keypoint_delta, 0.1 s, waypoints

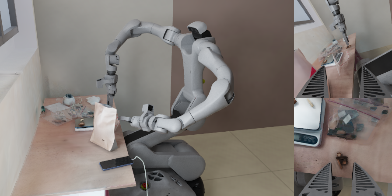R -256 783 1943, -9 100 -3, -31 0 95, 64. L -106 716 1580, -54 32 78, 81 46 37, 103. Base. Camera 834, 0 34 94, 100 0 0

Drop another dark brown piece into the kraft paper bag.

R501500501498499494495499503 L501499501501505500495500496 B500500500
